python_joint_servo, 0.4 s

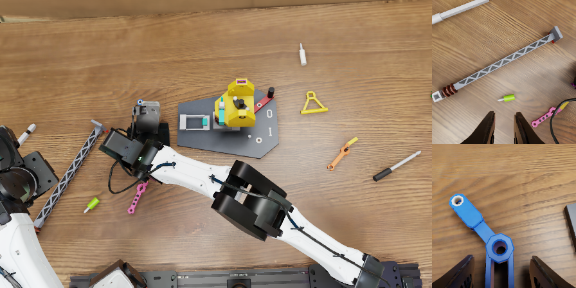R joints 60 152 122 -31 44 53, 405 211 20, 79 -1 -62, -5 -100 -5, 43. L joints 33 65 74 -73 0 -1, 209 383 257, 37 24 -89, 54 -84 0, 17. Camera 34 27 900, 33 2 -94, -4 -100 -4
right.servo_j([1.040, 2.654, 2.135, -0.541, 0.760, 0.928])
right.gripper.move(0.043)
left.servo_j([0.583, 1.132, 1.291, -1.274, 0.002, -0.023])
left.gripper.move(0.017)

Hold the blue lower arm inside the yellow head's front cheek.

right.servo_j([1.040, 2.654, 2.131, -0.538, 0.745, 0.914])
right.gripper.move(0.044)
left.gripper.move(0.015)
